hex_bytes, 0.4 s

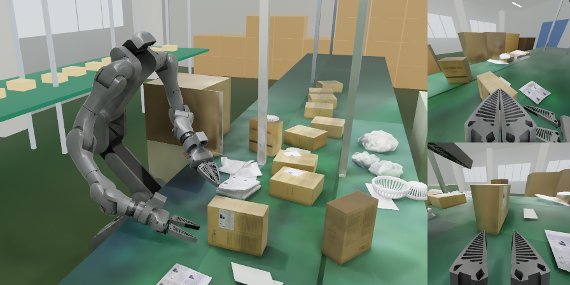R -72 840 1304, 93 37 -7, -7 0 -100, 73. L 12 669 1380, 45 42 -79, -87 0 -50, 0. Camera 893, 0 34 94, 100 0 0

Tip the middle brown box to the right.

84C7547F781E7E27E89DE7FE71E5828208167F3FFF
